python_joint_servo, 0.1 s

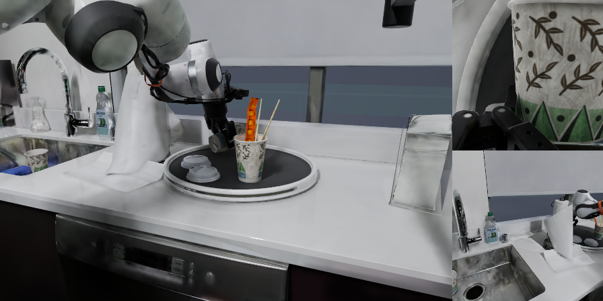R joints -34 62 45 -70 -56 134 -131, 832 -83 56, 35 -7 -93, -46 -88 -10, 68. Camera -49 -541 310, 86 44 -27, 46 -89 0
arm.servo_j([-0.601, 1.074, 0.791, -1.227, -0.983, 2.340, -2.290])
arm.gripper.move(0.068)

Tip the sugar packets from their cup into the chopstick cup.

arm.servo_j([-0.602, 0.986, 0.746, -1.319, -0.991, 2.308, -2.017])
arm.gripper.move(0.058)
